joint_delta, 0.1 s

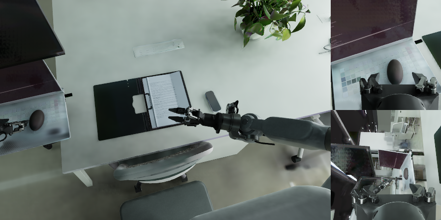R joints 11 21 -89 97 143 -15 -48, 466 -91 291, 43 90 1, 6 -2 -100, 84. L joints -32 -16 75 -78 -73 37 18, 604 479 268, 59 -16 -79, -32 -95 -4, 77. Camera 121 23 1092, 41 -11 -90, -27 -96 0

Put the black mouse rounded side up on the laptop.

done
